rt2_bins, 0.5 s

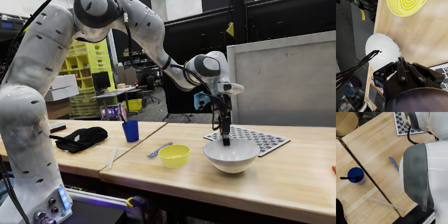R 354 -496 62, -46 -12 -88, 85 23 -47, 7. Camera -374 -594 371, 89 38 -23, 36 -92 -13

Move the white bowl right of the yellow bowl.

0 128 128 126 129 128 128 155
